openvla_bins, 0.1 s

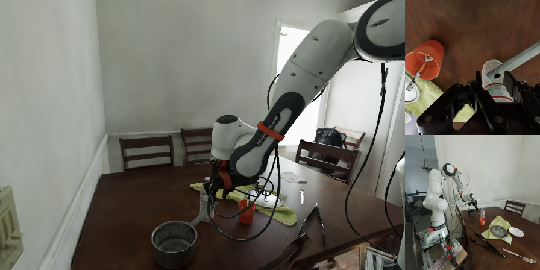R 66 249 782, -2 87 49, -97 9 -22, 36. Camera 556, 3 -98 -21

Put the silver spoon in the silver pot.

138 127 135 132 136 131 109
